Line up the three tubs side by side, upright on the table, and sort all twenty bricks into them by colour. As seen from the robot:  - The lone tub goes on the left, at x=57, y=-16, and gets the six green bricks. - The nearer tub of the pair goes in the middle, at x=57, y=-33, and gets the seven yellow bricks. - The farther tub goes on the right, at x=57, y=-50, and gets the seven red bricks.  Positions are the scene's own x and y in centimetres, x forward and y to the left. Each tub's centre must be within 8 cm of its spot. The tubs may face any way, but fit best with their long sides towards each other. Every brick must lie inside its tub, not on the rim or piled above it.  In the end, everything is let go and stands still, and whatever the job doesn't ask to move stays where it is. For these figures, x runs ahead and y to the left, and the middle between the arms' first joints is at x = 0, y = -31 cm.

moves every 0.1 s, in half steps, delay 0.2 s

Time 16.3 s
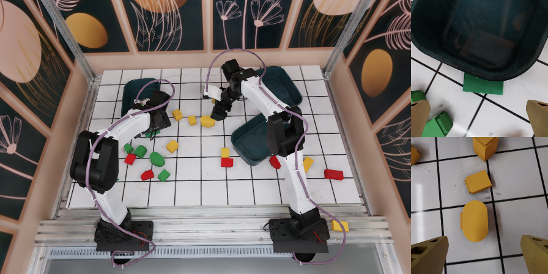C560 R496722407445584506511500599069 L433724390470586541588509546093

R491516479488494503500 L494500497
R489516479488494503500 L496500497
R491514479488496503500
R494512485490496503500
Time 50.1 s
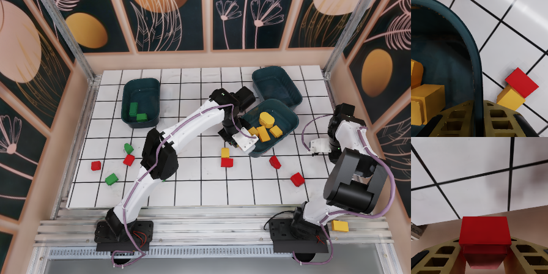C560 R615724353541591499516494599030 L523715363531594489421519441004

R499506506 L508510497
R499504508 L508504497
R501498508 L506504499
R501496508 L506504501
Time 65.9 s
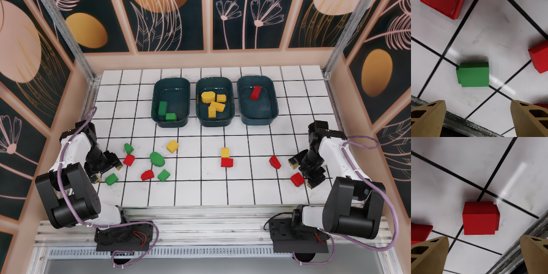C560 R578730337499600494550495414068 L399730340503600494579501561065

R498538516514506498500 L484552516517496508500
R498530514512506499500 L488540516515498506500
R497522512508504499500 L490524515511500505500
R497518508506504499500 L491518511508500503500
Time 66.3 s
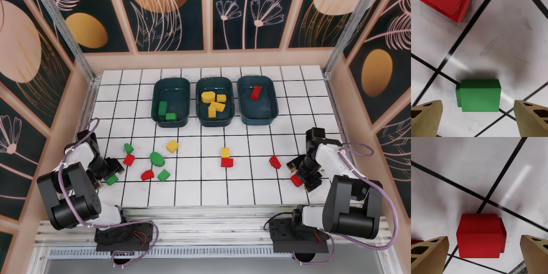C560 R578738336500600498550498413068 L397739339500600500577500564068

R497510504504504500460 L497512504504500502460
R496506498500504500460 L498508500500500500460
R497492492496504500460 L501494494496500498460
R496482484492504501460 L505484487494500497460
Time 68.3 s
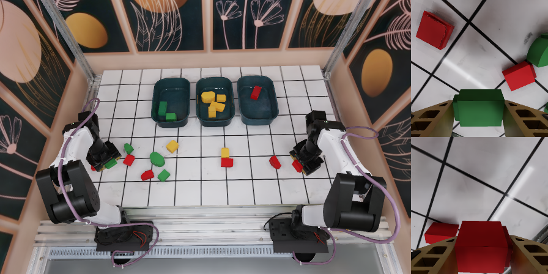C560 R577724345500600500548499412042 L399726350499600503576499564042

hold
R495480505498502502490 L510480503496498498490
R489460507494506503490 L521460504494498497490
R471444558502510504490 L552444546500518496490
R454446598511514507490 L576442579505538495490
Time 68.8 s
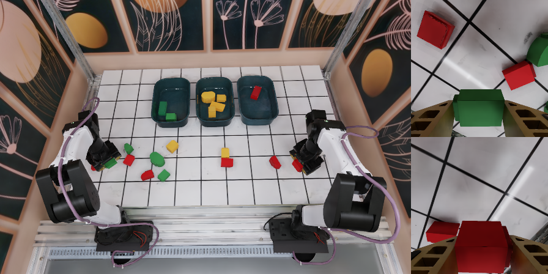C560 R576722346500600500547500412042 L400724350499600502576499564042

R437464643523522509490 L599458619514564496490
R430478668532528512490 L608472640524578497490
R425494680536534516490 L607484636524592499490
R424500689543538519490 L607488634527600503490
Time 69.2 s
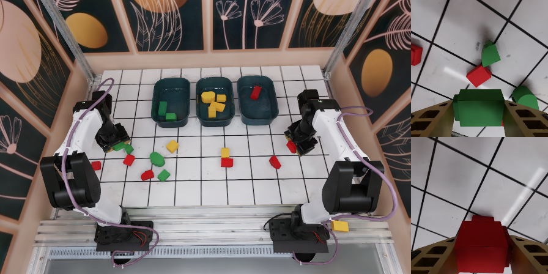C560 R570713362500600506543506410042 L411715366499600507589498546042

R426502688543540521490 L605488632527604505490
R426498688545542521490 L605488630527608507490
R429496690545540521490 L602490629526606511490
R428496688545538521490 L602492627526606513490
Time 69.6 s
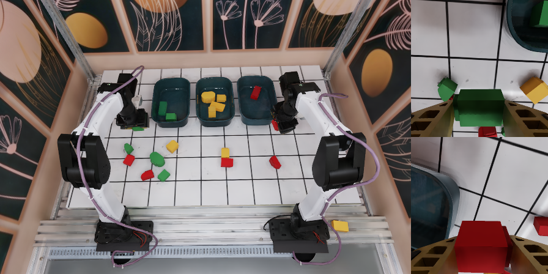C560 R558714387497598520528520406042 L427714385501599515600499500042

R432506688541534521490 L603502633528596515490
R436516685539532519490 L601512635528588517490
R442542672532524516490 L590544628528568513490
R447564660526518511490 L577568622527550509490
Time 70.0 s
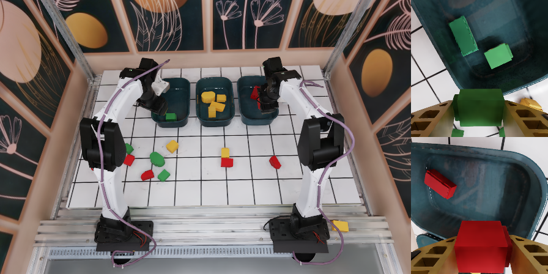C560 R546715413493593536510537408042 L443713405505597524588508453042

R461578628519510506490 L546598583519530504490
R472584602514506502490 L525610557512514501490
R484566570510502501490 L510588535508508499490
R489546560512502501490 L507572525506504497490
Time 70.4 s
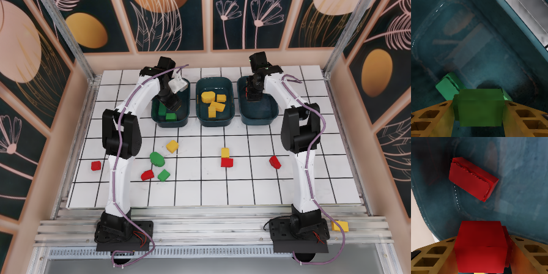C560 R538727433492590543502543410042 L454725419507596529574515434042

R493526545512502501518 L506552517506504497514
R496518535512502501518 L503540512504504498512
R502476502510500501516 L499482488500502498511
R507436475506498501500 L494426468498502498500
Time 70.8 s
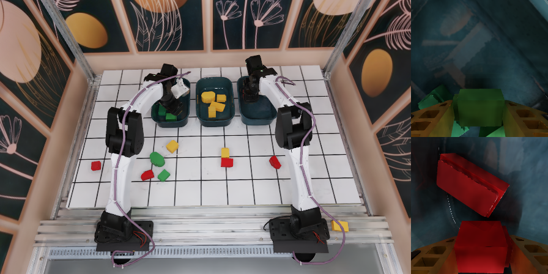C560 R537734438492590542501542409050 L454734420506596528573515433048

R515402438504494498500 L490380455
R520354419505488495500 L492332451505500493500
R526348398504462483500 L501332445507498489500
R530374385499436472500 L506360433504496485500
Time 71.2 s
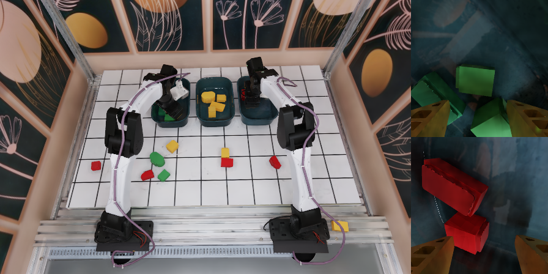C560 R539729429493592538502538408058 L452728414505597522573512432054

R534436369487410461494 L509426408492496485500
R539484358478394454494 L515482389484498486500
R541512358475382457494 L519530361474500489500
R542514362475376461500 L522548350472500489500
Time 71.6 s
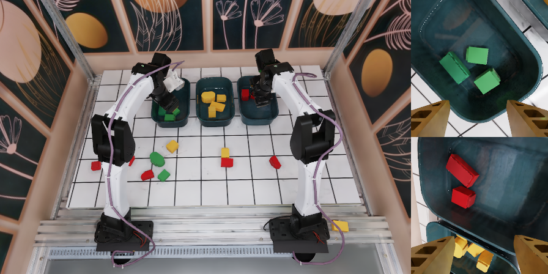C560 R542711415493593536530537412054 L451712407506597525574512434054

R538508368476372469500 L526550364480498486500
R541504374477370475500 L527546388492498485500
R538510381477370481500 L526540432500496484500
R534518385476370483500 L524540463504498485500
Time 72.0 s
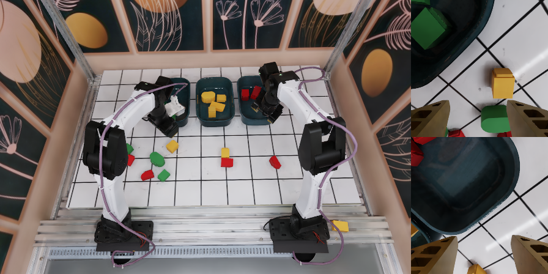C560 R548715391498599516584510446050 L451724378504600504574500433054

R530524385476372489500 L524520495508498485500
R530528385477376493500 L521506504508498485500
R532536383482396498500 L521492508510500485500
R534542383486414502500 L521490504508500487500
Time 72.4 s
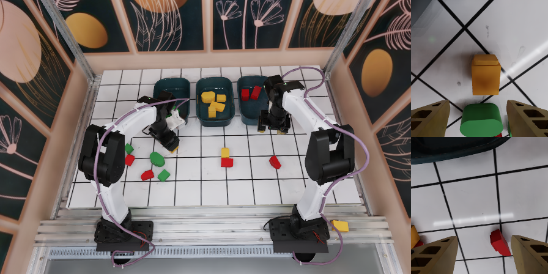C560 R553719373502600501600498502050 L451730373504600502575499434054

R527548410490446503500 L518490502506500487500
R520552449498470504500 L518490498505500487500
R509536491505486505500 L516490498505500489500
R503522508509494507500 L512490501505500491500
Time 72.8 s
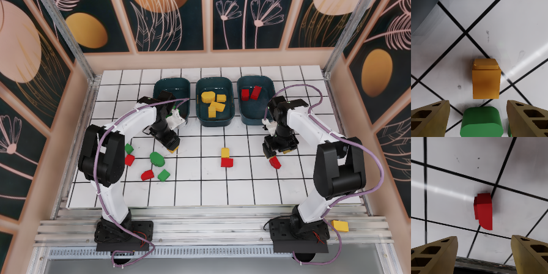C560 R557725355504599489595499532050 L452730374505600503575498434054

R500508516511496507500 L508494501
R501506512509496507500
R503506508509498505500
R503506506507498505500
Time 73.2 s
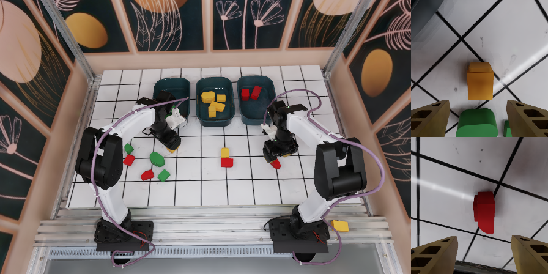C560 R558728354504599489593500536050 L454728374510599506575497434054

R500502504507498505500
R499498506505498505500
R497498504
R496500500
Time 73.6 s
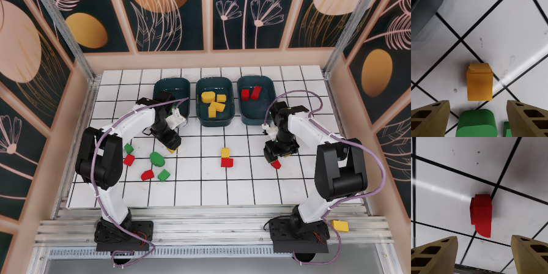C560 R559729355504600492593500536050 L454728374510599506575496434054

R496500498
R498500496
hold
hold
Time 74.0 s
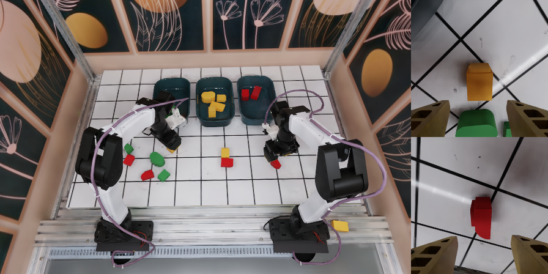C560 R558729356502600493593501537050 L454728374510599506575496434054

hold
hold
R495516509508502501500 L506514513508498499500
R491530521514502502500 L514528529516496496500
R489544522516502502500 L516542528519496494500
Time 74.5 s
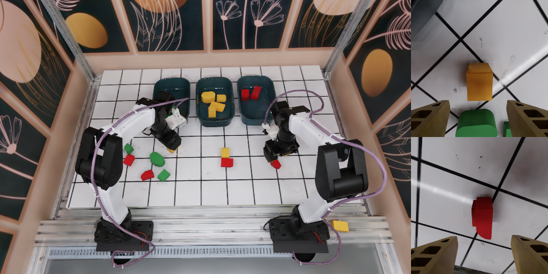C560 R558729355501600493593501537050 L454729374510599506575496434054

R487548522518500502500 L514546529521498493500
R490544517516502502500 L509540523518498496500
R492534515512502503500 L507530521516498496500
R492522515510502501500 L505518522514498498500
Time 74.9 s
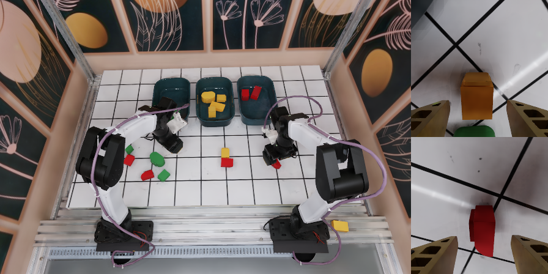C560 R558736355501600497593501537050 L455736374512599511575498434054

R492516513508502501500 L500518516510500499500
R493512505504502500460 L499510510506500501460
R494508501502502500460 L497506506504500502460
R498494496498502498470 L494496501500500502465
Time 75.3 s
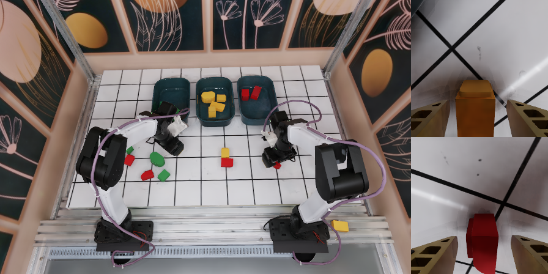C560 R558740355500600500593500537041 L456739374514598514575499434045

R505486487494502497479 L493488493497500504471
R502454496494502497479 L498458498495500505471
R500424504492502497479 L503426506495500505471
R491404543500502498490 L521402540502500502490
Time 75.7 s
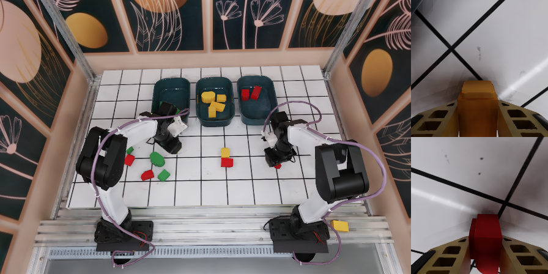C560 R558739354500600498593501537022 L456739373514598513575498434030

R486404570504502500490 L539392568510500499490
R489440546 L528426551506498499490
R496480515491502495490 L509474521
R502514484483502494490 L491520491487498508490
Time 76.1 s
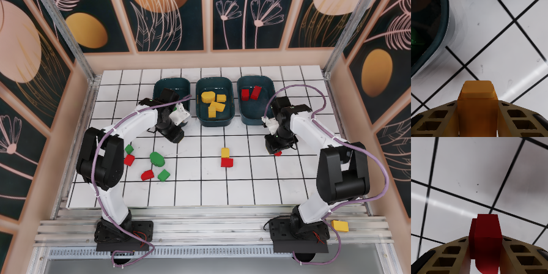C560 R556724364498600507593499537022 L461724382516597520575501434030

R502516482483502494490 L486530486485498510490
R503514490487502495490 L489524495489498507490
R501514492487502495490 L492520499491498507490
R502510496492502497490 L494516501495498505490
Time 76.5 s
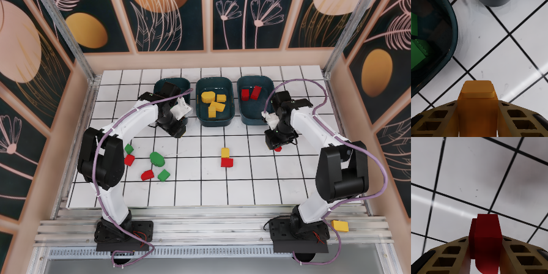C560 R556723365499600505593500537022 L462721382516597519575500434030

L497502504
R500496504 L499492508
R501496506 L499492508
R502498504 L499494506
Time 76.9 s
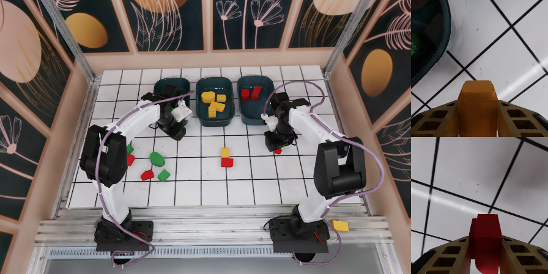C560 R556724364499600500593500536022 L461724381514598514575499434030

L498498504
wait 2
R502480502496498498490 L502480500498496502490
R505460505492494497490 L506462497495490505490
R502446550500480498490 L545450523498468498490
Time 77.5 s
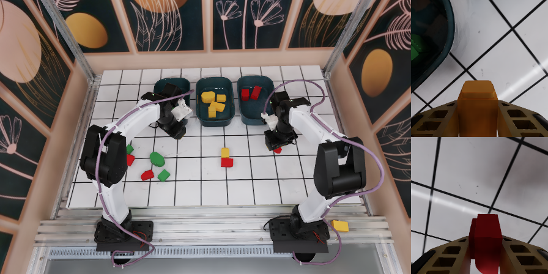C560 R556724364499600500593500536022 L461723382514598515575500434030

R501446587508466499490 L582456544499448492490
R496464633524440499490 L618478558500426482490
R498478665536422498490 L631494567499410474490
R499494673541408491490 L627508567498406470490
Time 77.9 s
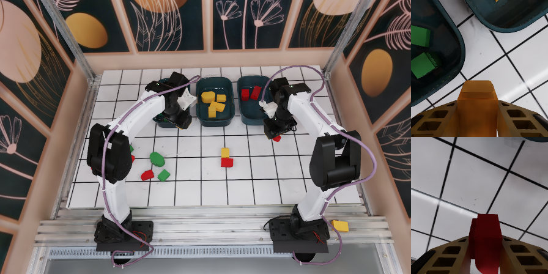C560 R554715375499600504590500544022 L470714389515597521584499446030

R496500682545400488490 L623516570498408468490
R496510680546402484490 L607532566501426472490
R496518678544408483490 L594546563503444475490
R498536661538430483490 L569568554504466483490
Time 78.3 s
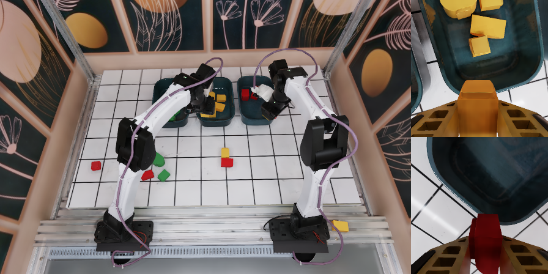C560 R554715399496598517566489574022 L493713402519593531597486482029

R498548647533448488490 L555578552506484487490
R498562617523468493490 L533580538505492493490
R500568599518484496490 L520572528504496498490
R501556574514490498490 L512552517502498500514
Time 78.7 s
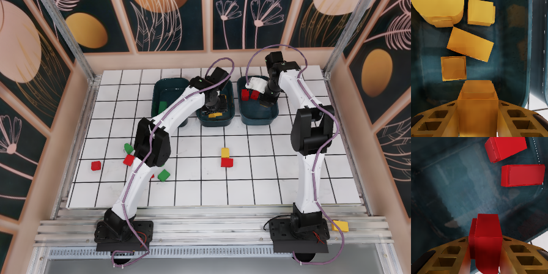C560 R553723420495596528539476589022 L503723408520592533598479499030

R501542560514494500490 L505544507500500502512
R503524540512496501514 L485488490500502500511
R506514530510496501512 L469434474
R490460501508498501510 L443390459500504496500
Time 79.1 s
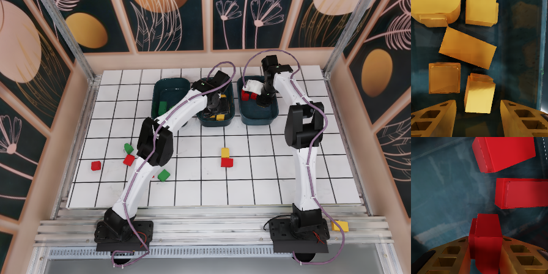C560 R552735427495596527535476591022 L504729409520592533598479500041

R475412473504498500500 L430338454507506489500
R447382442504496500500 L401342452508506487505
R426350420506494501500 L379380452508506487505
R382354408511486507505 L358452441497506494509
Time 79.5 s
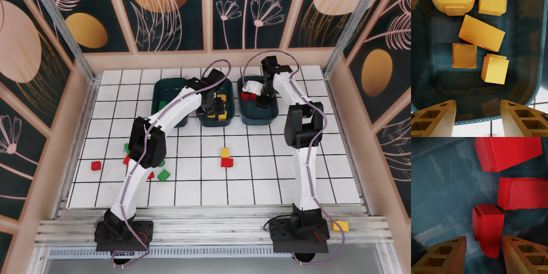C560 R552734426496597525535478591033 L496717403520593531598479500042

R361388398509482511505 L355502435490506499506
R350444391502478514509 L354522425482508502509
R348480392496476515506 L353522417478508503506
R348490392494474517509 L355512417480508502500
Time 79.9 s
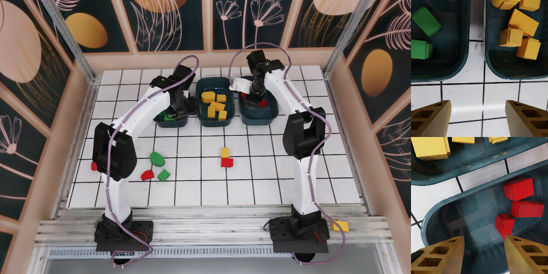C560 R533715412491596528527475593039 L471710393517595527598481505052

R344480392496472521506 L352508411480508502500
R342468390499470524500 L352510411480510504500
R340460391499468528500 L352514409478510505500
R338464395499468528500 L352516409477510507500
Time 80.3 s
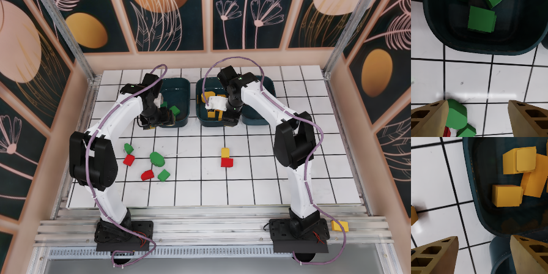C560 R510718394487598518512484598049 L445713382513598517598485511056

R334472397497468529500 L350516408477510509500
R334474397497468529500 L354522411477512509500
R332474398498468531500 L355526415477512509500
R339490401495472525500 L355532421479512507500
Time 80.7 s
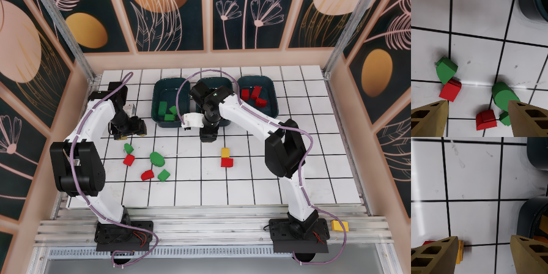C560 R486717375478597511495488599049 L419716372508599507598491516056

R345510400492474519500 L354536425481512506500
R343522406494476517500 L362548426482512504500
R344524408494478517500 L370560429482512504500
R349538416496482517500 L418570441484512500500
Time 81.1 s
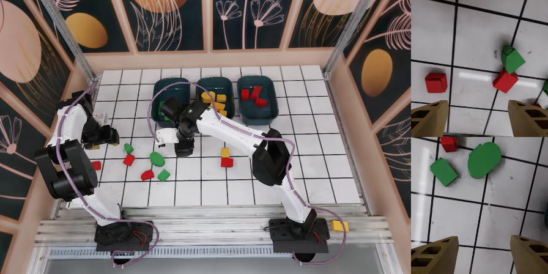C560 R462715359469595506479487597049 L393719363504600502598496519056

R355552421496486517500 L457572459490510497500
R400564444493492511500 L489552475494510497500
R437570465493496507500 L503534488496510497500
R466542488495498507500 L503522494498508498500
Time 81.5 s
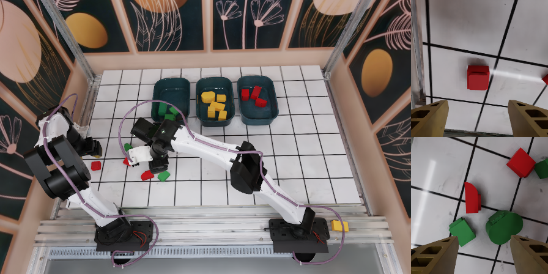C560 R440722346463593502470486594049 L379727355503600495598498520056

R470514502497500512500 L505518491498506496500
R472504503500500514500 L505518489496506497500
R474504503499500512500 L507518489496506497500
R476504503499498512500 L507516489496504497500
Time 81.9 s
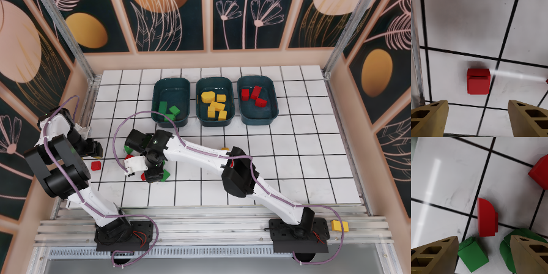C560 R436729342465594500469488594049 L379728356503600495598498518056

R478502501499498510500 L505512491
R480504500497498510500 L502506496
R486502500499498508500
R490504499
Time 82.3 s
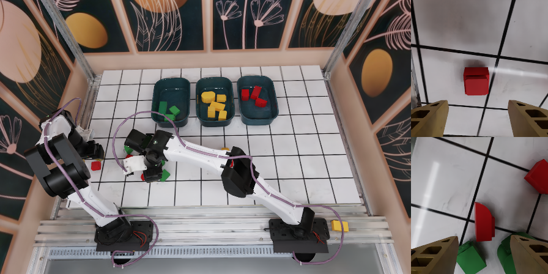C560 R435729342463593500469487594049 L379730354504600493599497516056

R496500500
R496492502
R498492502
R502494502
